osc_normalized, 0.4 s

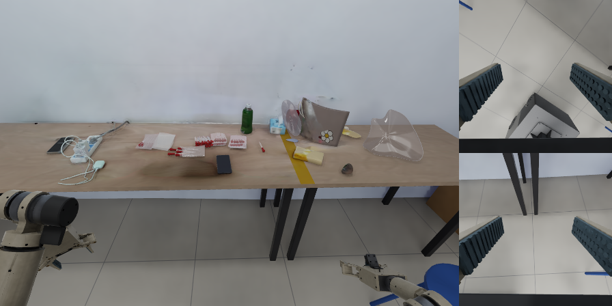R 553 -425 -36, 67 -1 -74, -2 -100 -1, 76. L 513 454 58, 19 10 -98, 59 -81 3, 76. Base. Head 0 36. Camera 163 1 696, 82 0 -58, 0 -100 1

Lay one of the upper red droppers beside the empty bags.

[0.000, 0.000, 0.000, 0.000, 0.000, 0.000, -1.00, 0.056, 0.007, 0.328, -0.087, 0.177, 0.243, -1.00, -0.001, 0.000, -0.001, 0.000, 0.000]
